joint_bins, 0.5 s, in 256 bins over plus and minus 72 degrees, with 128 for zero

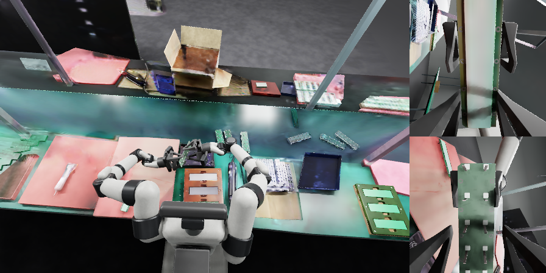R joints -41 22 -51 -65 -37 -70 -8, 412 74 217, -21 96 -20, 29 26 92, 65. L joints -35 51 -56 -78 109 69 -66, 371 89 224, 8 -96 26, 30 27 92, 43. Camera -154 -23 1235, 56 0 -83, 4 -100 3

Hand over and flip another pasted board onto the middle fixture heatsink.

128 127 128 129 127 128 127 188 128 128 128 128 128 128 128 92
